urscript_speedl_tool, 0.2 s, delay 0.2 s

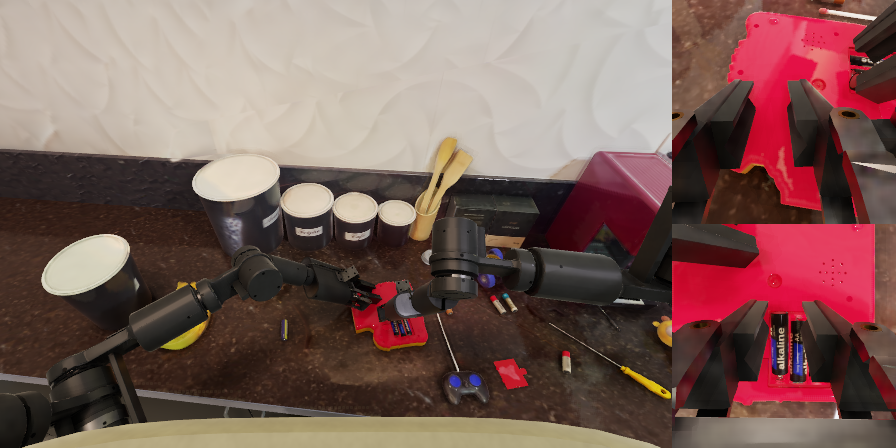R 136 654 399, -6 90 44, 99 -1 16, 22. L 87 663 460, 73 64 24, 32 0 -95, 22. Base. Camera 710, 0 68 73, 100 0 0

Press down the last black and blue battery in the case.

speedl(in_tool([0.019, 0.000, 0.000, 0.02, -0.59, 0.02]), a=5) # right
rq_move(178) # right
speedl(in_tool([-0.002, -0.004, 0.002, 0.00, 0.00, 0.00]), a=5) # left
rq_move(186) # left
set_base([0.000, 0.000, 0.00])
